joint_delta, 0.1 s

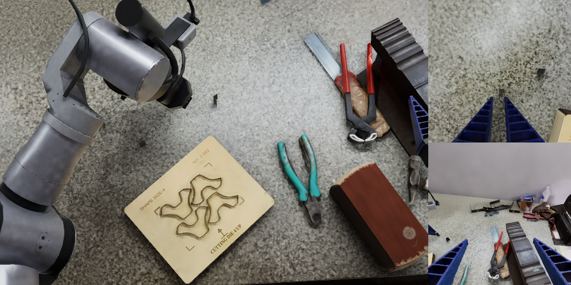R joints -10 -55 -40 -136 -70 71 -76, 441 -315 257, 92 28 -28, 28 -96 -3, 103. L joints -80 29 -34 -58 58 89 89, 553 73 32, 28 -20 -94, -59 -81 0, 19. Camera 200 6 819, 30 -1 -95, -3 -100 0

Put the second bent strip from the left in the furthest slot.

L500499500502499499500496
